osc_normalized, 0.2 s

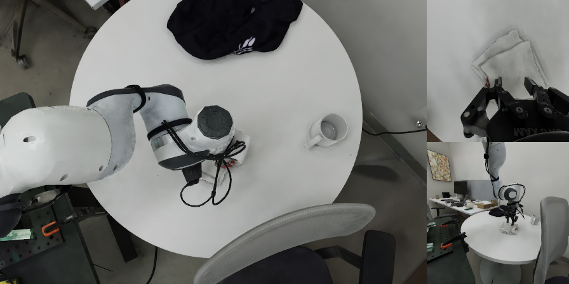R 606 -80 60, -3 1 -100, -1 100 1, 50. Camera 547 -225 1065, 7 16 -99, 92 -39 0

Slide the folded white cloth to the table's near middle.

[0.000, -0.001, -0.070, 0.000, 0.000, 0.000, -0.18]
